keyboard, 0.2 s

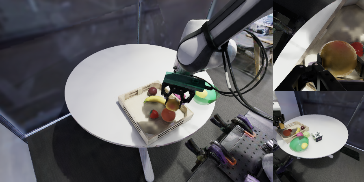R 174 480 399, -10 97 -22, -92 -1 39, 57. Camera 613, 1 70 71, 100 -2 0

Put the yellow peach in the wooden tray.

> a25 f8 s14 x40
